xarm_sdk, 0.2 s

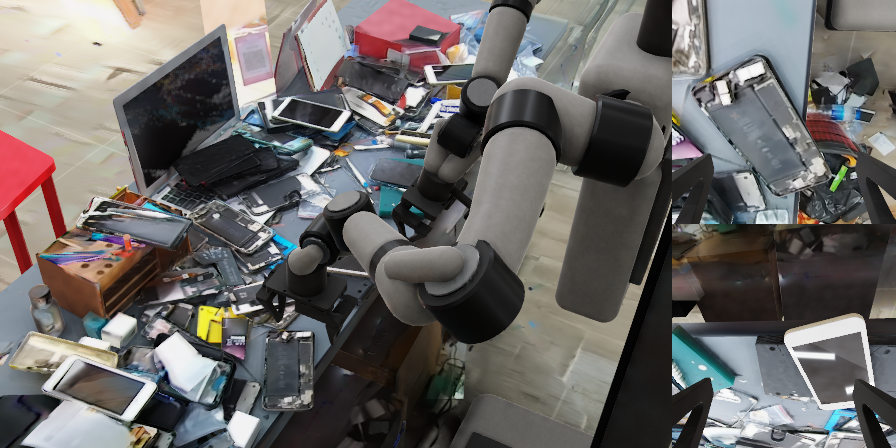R 281 2 103, 24 -11 -96, 9 99 -9, 89. L 339 279 80, 2 1 -100, -100 -4 -2, 89. Camera -116 999 1002, 37 -66 -65, -87 -49 0
right.set_servo_cartesian([281.5, 1.8, 103.4, -174.9, 14.5, 176.1])
right.set_gripper_position(844)
left.set_servo_cartesian([339.2, 278.9, 79.9, -178.6, 0.3, -87.7])
left.set_gripper_position(845)

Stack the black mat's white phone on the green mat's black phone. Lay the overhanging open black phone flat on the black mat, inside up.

right.set_servo_cartesian([279.8, 10.8, 95.2, -172.2, 14.9, 183.2])
left.set_servo_cartesian([344.0, 289.6, 74.7, -178.2, 0.5, -80.3])
left.set_gripper_position(841)
